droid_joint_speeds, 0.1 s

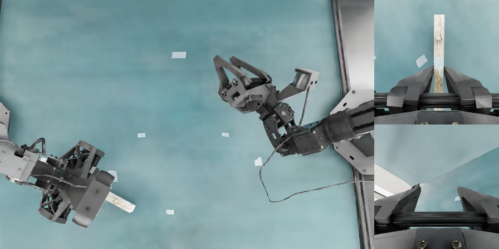R joints 11 14 51 73 -78 23, 125 -108 143, 85 52 -7, 31 -60 -73, 64. L joints -22 -5 50 -2 23 7, -131 168 60, -17 -35 -92, -89 46 -1, 15. Camera -147 12 769, 21 -5 -98, -1 -100 5

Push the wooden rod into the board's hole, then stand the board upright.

[0.00, 0.00, 0.00, 0.00, 0.00, 0.00, 0.06, 0.01, 0.01, 0.00, -0.01, 0.00, 0.02, 1.00]
